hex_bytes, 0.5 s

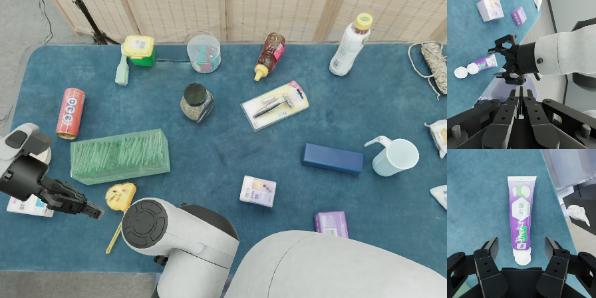R -125 777 41, 0 100 0, -42 0 -91, 62. L -267 600 78, 77 51 -38, 36 -84 -40, 1. Camera 870, -2 95 32, 100 3 0

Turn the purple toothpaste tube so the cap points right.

81880792480780381A4547FC801805800800800FEF
